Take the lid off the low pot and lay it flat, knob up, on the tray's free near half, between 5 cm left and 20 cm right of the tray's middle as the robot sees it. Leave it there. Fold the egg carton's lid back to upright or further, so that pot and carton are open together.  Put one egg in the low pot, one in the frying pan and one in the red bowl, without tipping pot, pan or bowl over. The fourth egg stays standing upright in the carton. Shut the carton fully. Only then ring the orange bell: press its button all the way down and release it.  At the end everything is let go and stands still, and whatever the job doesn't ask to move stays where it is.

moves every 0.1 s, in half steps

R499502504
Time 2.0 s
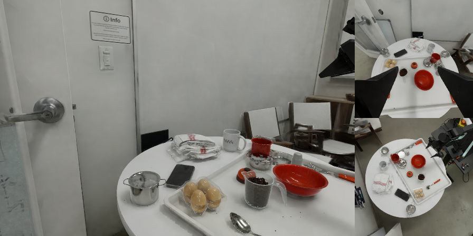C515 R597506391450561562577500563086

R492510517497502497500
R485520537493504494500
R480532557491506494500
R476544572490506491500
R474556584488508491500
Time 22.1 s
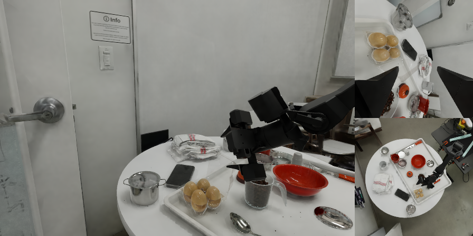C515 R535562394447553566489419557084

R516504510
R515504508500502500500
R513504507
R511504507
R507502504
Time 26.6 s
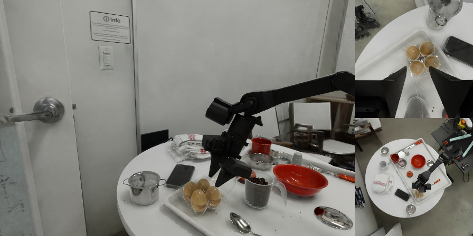C515 R526583386459591494484500599044

R500526500498500500495
R502526500498500500505
R501524502
R500524500
R498520500
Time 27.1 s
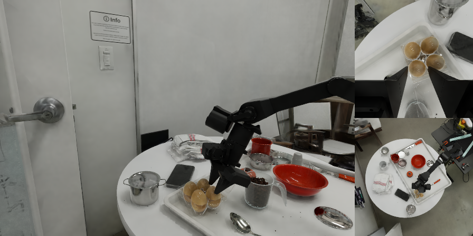C515 R527589386459591493484500599043

R498518500
R500510498500500500495
R502504500500500500495
R500500500500500500491
R498498500500500500491
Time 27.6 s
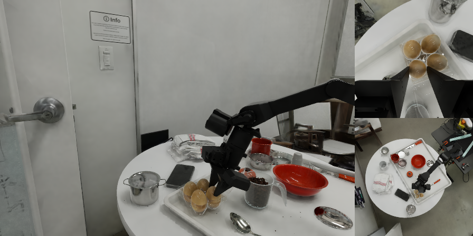C515 R527591386459591493484500599036

R500498500500500500495
R500500500500500500491
R500502500500500500495
R500500500500500500495
R500488500500500500495
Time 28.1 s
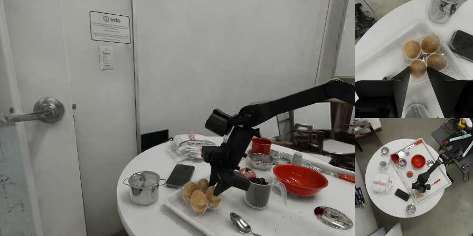C515 R527590386459591493484500599034

R502478500500500500505
R500472500
R500470498
R500470498
R500470500
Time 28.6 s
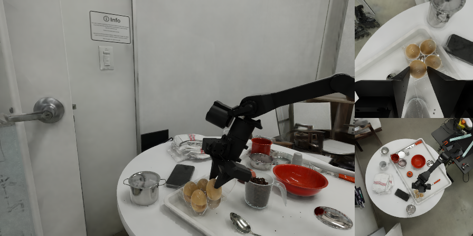C515 R527584386459591493484500599034

R499472498
R500472500
R500482500
R500492500
hold
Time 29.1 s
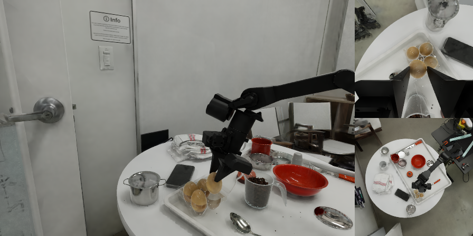C515 R527579386459591493484500599034

hold
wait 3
R512476519501508502500
R544420564503530505500
R587354607506554510500
R623320620507568512500
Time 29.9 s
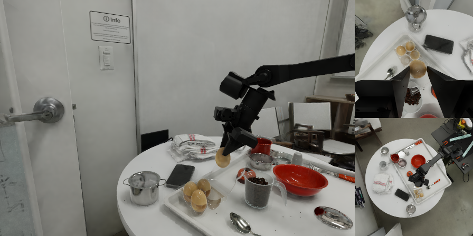C515 R538560401455589507509497600034

R628334599507564512500
R593390557504544509500
R540456520501518504500
R506496501
R499504498
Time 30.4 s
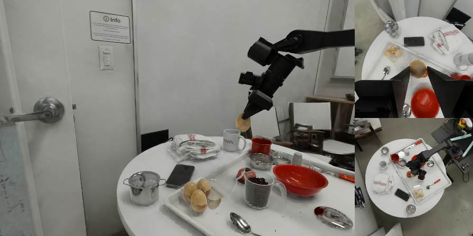C515 R553540412455586522535495594034

hold
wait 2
R509518523498510500500
R540562580493534496500
R587616644487564495500
R633656676485586494500
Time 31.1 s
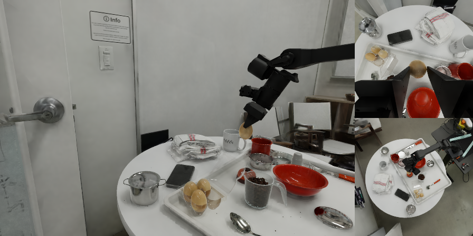C515 R564556430464589529560498580034

R657668667487590495500
R652648631489578495500
R607598577492552498500
R542540529498522500500
R505506505
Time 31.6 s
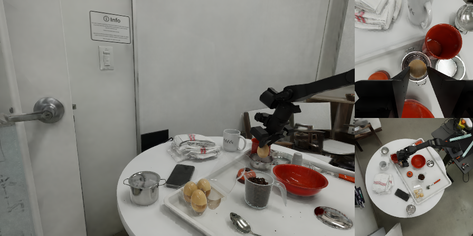C515 R590582453483592536590499543034

hold
hold
hold
hold
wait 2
R498512500
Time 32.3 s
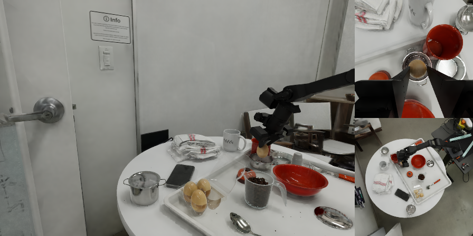C515 R590582453483592536590499543034

R500522500
R500524502
R500526500
R500524500
R500522502
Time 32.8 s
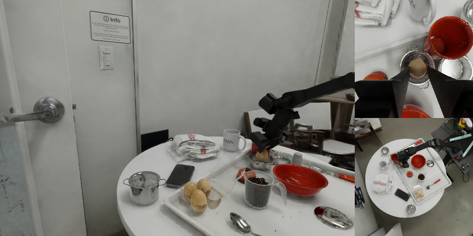C515 R590588453483592536590499543034

R500516500
R500512500
R500512500
R500508500500500500522
R500506500500500500522
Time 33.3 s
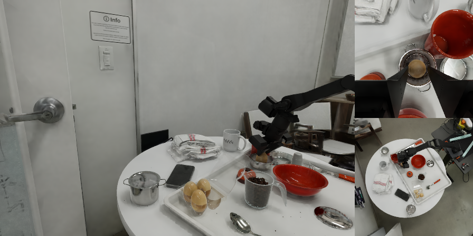C515 R590590452483592536590499543050

R500502500500500500514
hold
hold
hold
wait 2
R500490500
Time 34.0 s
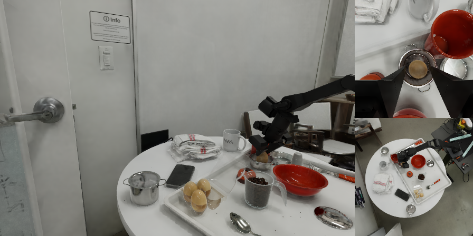C515 R590590452483592536590499543054

R500478500
R500468500
R500466500
R500468500
R500470500
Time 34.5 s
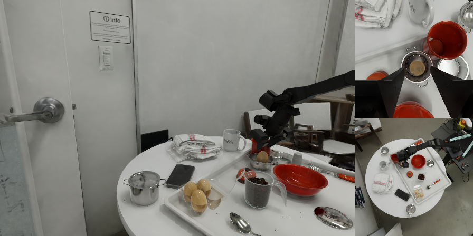C515 R590583452483592536590499543054

R500482500
R500494500
hold
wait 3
R483494494500492500500
R436480474506472501500
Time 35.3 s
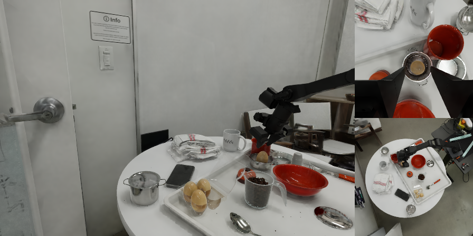C515 R588581452482592536588499547054

R379462446511446505500
R333448415517422508500
R317436390520412509500
R324432375524410510500
R344438370524418510500
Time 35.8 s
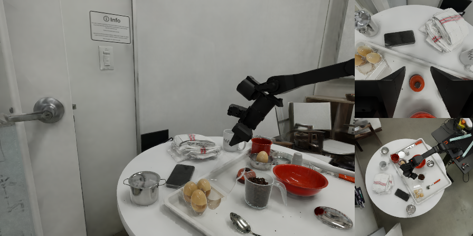C515 R547567427452584526539494592054

R383448389520434511500
R431468428513458507500
R474488471505482503500
R495498495
R500500502
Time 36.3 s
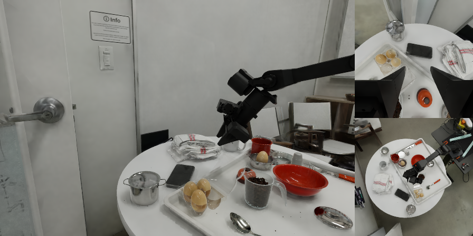C515 R535562415442580519515488598054

hold
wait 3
R480520481501490496500
R440570434498464489500
R413612391497444485500
R428602396497450489500
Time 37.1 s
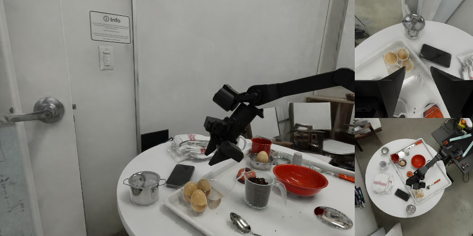C515 R523576400445583503489489599054

R469548451499476496500
R494508492
R501496504
hold
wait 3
R500510500500500500495
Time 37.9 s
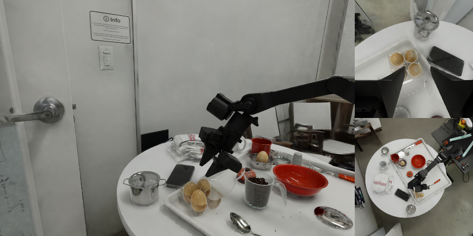C515 R521580397445584499483490598053

R498520500500500500495
R500526500500500500493
R500526502
R500526502
R498526501
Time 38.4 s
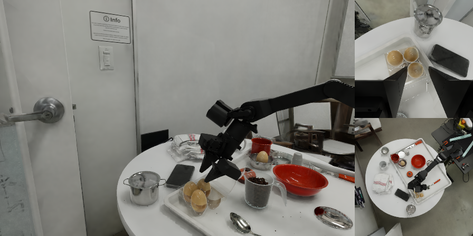C515 R521585397445584499483489598046

R500526500
R500526500
R500522500
R500518500
R500510500500500498495
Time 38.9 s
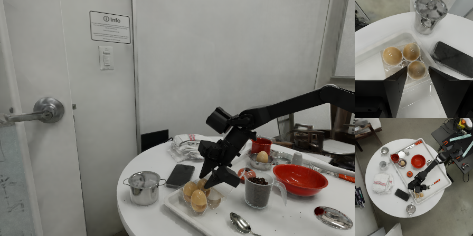C515 R521590397445584499483489598044

R500504500500500498495
R500500500500500500491
R500502500500500500491
R500502500500500500495
R500500498500500500491
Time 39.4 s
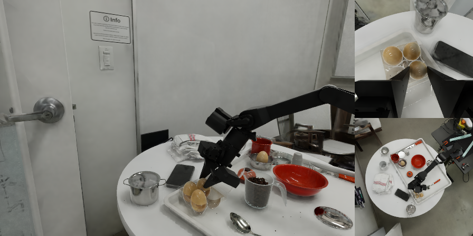C515 R521591397446584500483489598035

R500502500500500500495
R500500502500500500495
R500488500500500500495
R500478498500500500505
R500472498
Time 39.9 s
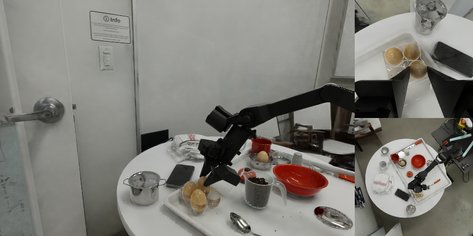C515 R521588397446584499483490598034

R500468502
R502470500
R500470500
R500472498
R500472498
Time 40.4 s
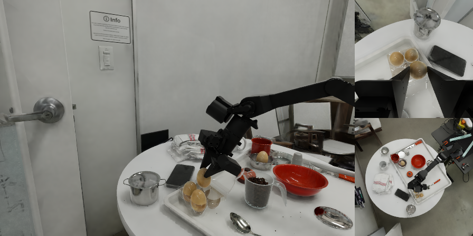C515 R521581397446584499483490598034

R502484500
R500494500
hold
hold
R503476495
R507434481
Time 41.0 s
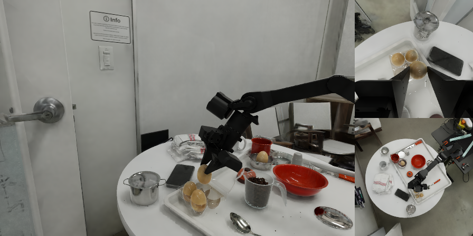C515 R521577396446584499483490598034

R508422477
R503452486
R503488497
R502504500
hold
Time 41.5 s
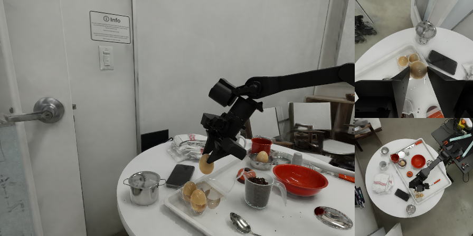C515 R521568393446584499482489598034

hold
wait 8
R512490509498506500500
R546466532497518497500
R589436558495534495500
R629418570493546494500
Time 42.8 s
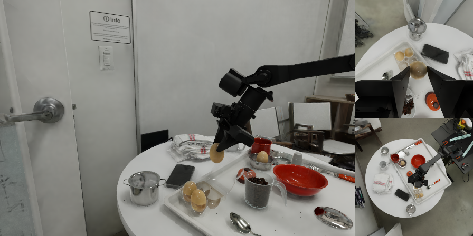C515 R533560401448585506498492600034

R655408564493554494500
R665416550491554494500
R656428534493550494500
R627446518495542497500
R581470507496526499500
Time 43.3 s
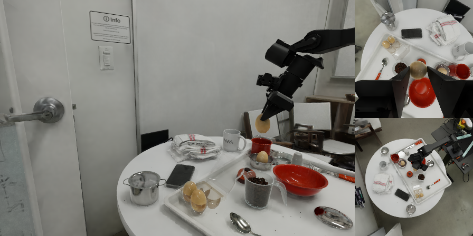C515 R569541412458588522539496592034

R533490500498510500500
R506500499
hold
hold
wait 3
R506508518498508500500
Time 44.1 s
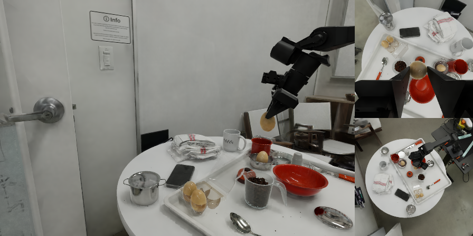C515 R571540412458588522541496591034

R527530566496526499500
R560560626493550496500
R599590670490570498500
R631610684492582498500
R656618673492584498500
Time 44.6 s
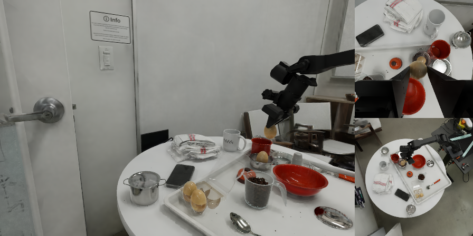C515 R593560447476591534581499559034

R660614646494578499500
R642596604496562501500
R593564559498538501500
R538524523500516500500
R505504503
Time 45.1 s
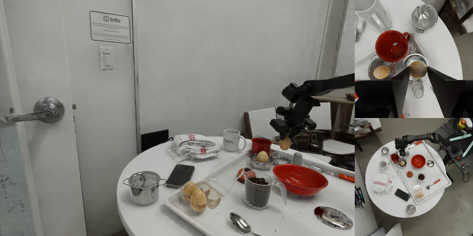C515 R618578465491592538597499524034

hold
hold
hold
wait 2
R500510502
R500522502
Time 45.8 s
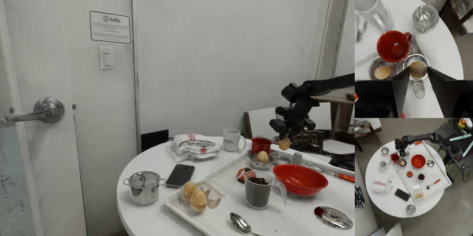C515 R618579465491592539597499524034

R500528502
R500534500
R500534500
R500532502
R501530502
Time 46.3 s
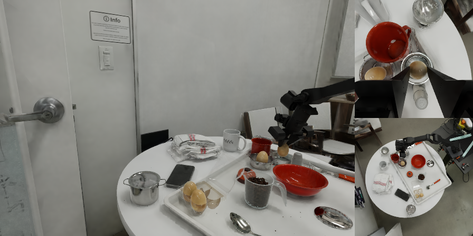C515 R618586465491592539597499524034

R500530500
R500526500
R500522500
R502512500500500500522
R500504500500500500522
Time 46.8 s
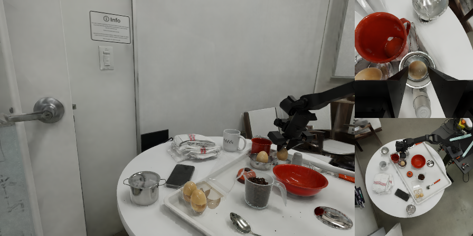C515 R618591465491592539597499524050

R500502500500500500514
hold
hold
hold
hold
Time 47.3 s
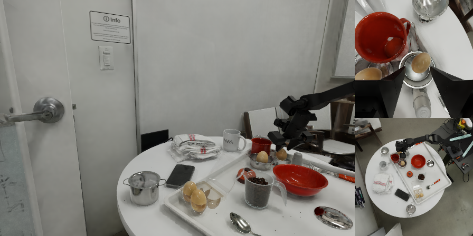C515 R618591465491592539597499524054

hold
R500490500
R500480498
R500474500
R500472502
R500472500
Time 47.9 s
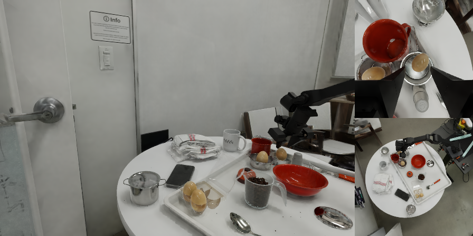C515 R618587464491592538597499524054

R500472500
R500474500
R500474500
R500472500
R500474500
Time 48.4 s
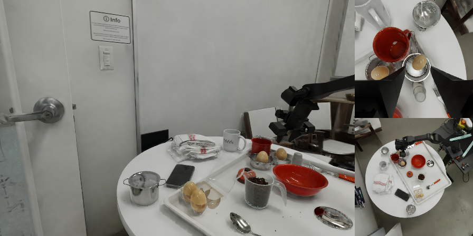C515 R618580464491592538597499524054

R500482502
R500494502
hold
hold
hold
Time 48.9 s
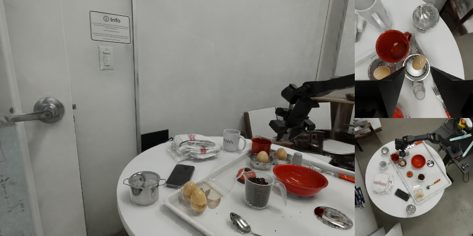C515 R618579465491592539597499524054

hold
R478496497502496500500
R421486487506490501500
R344474464512480503500
R280460439519472505500
R247452406522468510500
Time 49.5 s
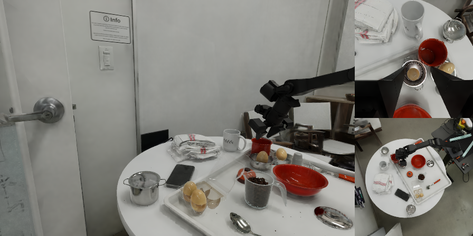C515 R584573456482587545592498539054

R242450374521466513500
R258448351519466515500
R292452347517470514500
R345460366513476513500
R411474415508486510500
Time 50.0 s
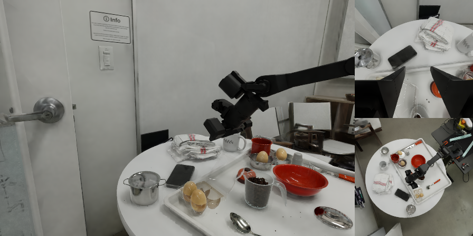C515 R533563422460577550579501561054

R469490468501496504500
R499498498
hold
hold
hold
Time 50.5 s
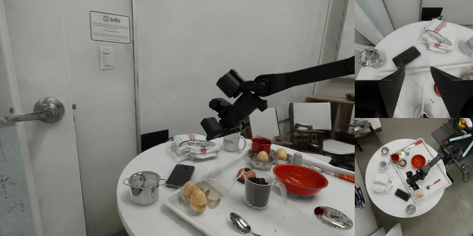C515 R531562420460576550579502561054

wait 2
R470522470499494498500
R407570397496484493500
R364610329492474490500
R388598341492476490500
R452546425497490495500
